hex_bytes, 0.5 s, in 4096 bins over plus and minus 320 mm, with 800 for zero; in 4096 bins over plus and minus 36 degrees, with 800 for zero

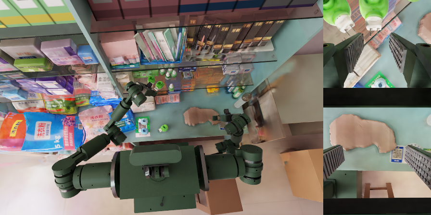R 386 1132 334, -3 95 31, 100 0 10, 85. L -79 1076 509, 28 90 34, 77 0 -63, 39. Camera 1397, -2 94 34, 100 2 0

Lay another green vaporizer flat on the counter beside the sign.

80080080080080080000082A7F381B81A8247B7836
